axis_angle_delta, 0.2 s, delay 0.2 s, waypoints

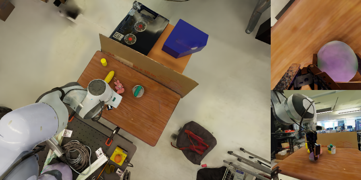R 489 15 28, -1 -2 -100, 64 76 -2, 63. Camera 461 -167 1056, 15 8 -98, 54 -84 1

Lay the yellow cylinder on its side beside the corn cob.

position: 0.2 0.1 -0.1; rotation: 0.84 -0.37 0.39 1.5; gripper: 8.8
